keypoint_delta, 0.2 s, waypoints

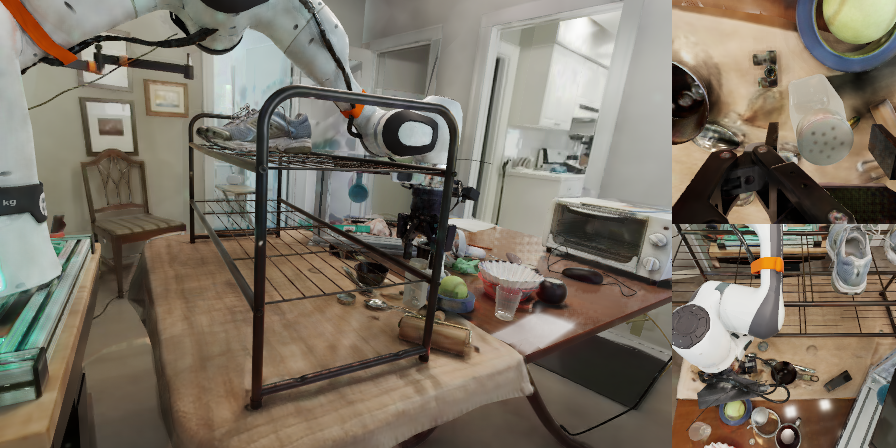R 203 252 764, -3 100 -2, 60 0 -80, 70. Camera 358, 1 23 97, 100 -7 0

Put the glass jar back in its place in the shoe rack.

R498500499502499495499499504
